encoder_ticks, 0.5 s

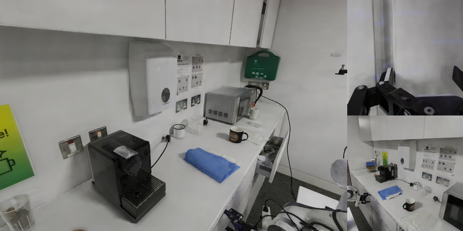R joints -58 -58 122 -145 -87 156 87, 402 225 -103, 91 -25 -34, -35 -1 -94, 88. Camera 230 783 594, 60 -72 -35, -76 -64 0
1391,1385,3431,396,1063,3821,3042,88

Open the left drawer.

1411,1402,3464,379,1107,3812,3029,88
